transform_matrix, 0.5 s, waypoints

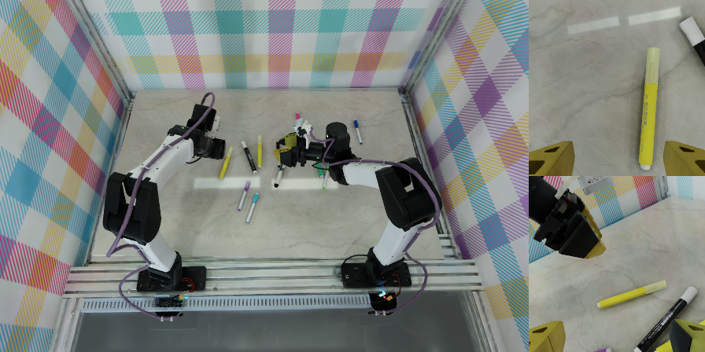R 360 -27 171, 29 94 -17, 89 -33 -31, 57. L 390 196 125, 47 -5 -88, -17 -98 -4, 48. Camera -188 32 982, 48 -1 -88, -2 -100 0
right matrix: 0.352 0.889 0.292 0.360 0.063 -0.333 0.941 -0.027 0.934 -0.313 -0.173 0.171; gripper: 0.057
left matrix: 0.864 -0.171 0.473 0.390 -0.167 -0.985 -0.050 0.196 0.474 -0.036 -0.880 0.125; gripper: 0.048

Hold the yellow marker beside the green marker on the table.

right matrix: 0.292 0.956 0.001 0.325 0.078 -0.025 0.997 0.019 0.953 -0.291 -0.082 0.190; gripper: 0.056
left matrix: 0.920 -0.252 0.300 0.372 -0.240 -0.968 -0.077 0.172 0.309 -0.001 -0.951 0.110
